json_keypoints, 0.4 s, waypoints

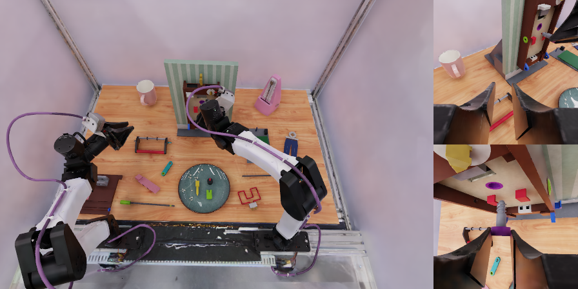R 410 -4 213, 85 25 -46, -2 -87 -50, 25. L 331 252 256, 80 -60 4, -60 -80 0, 24. Camera -120 -49 917, 50 -1 -86, 1 -100 2
{"right": {"points": [307.4, -33.3, 268.2, 410.1, 15.7, 223.9, 409.1, -23.3, 201.4]}, "left": {"points": [235.4, 324.2, 251.4, 318.2, 234.9, 256.2, 344.5, 270.0, 256.3]}}

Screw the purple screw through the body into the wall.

{"right": {"points": [311.5, -31.5, 278.3, 415.2, 7.8, 231.2, 415.2, -9.5, 221.1]}, "left": {"points": [234.3, 322.6, 251.9, 318.1, 234.0, 256.0, 344.1, 269.5, 256.3]}}
